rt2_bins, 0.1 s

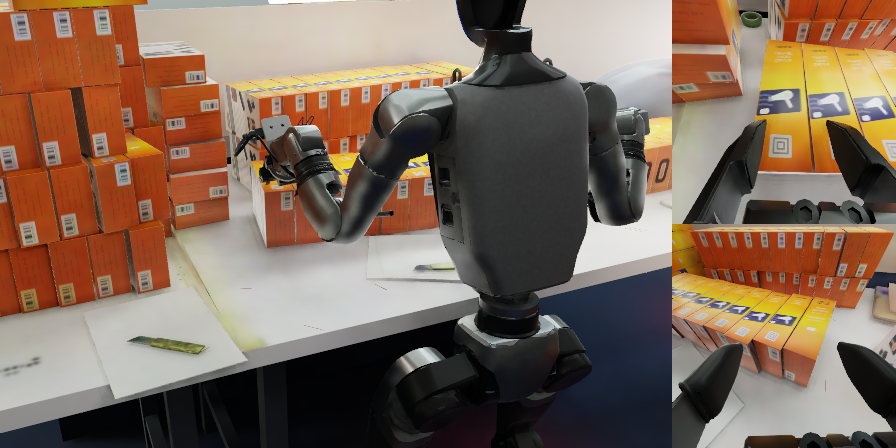R 229 -285 185, 90 33 -28, 33 -94 -6, 82. L 356 201 130, 83 -20 -53, -16 -98 12, 53. Camera -752 578 538, 84 -37 -40, -40 -92 0

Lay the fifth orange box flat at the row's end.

0 128 128 128 128 128 128 0 128 128 128 128 128 128 90
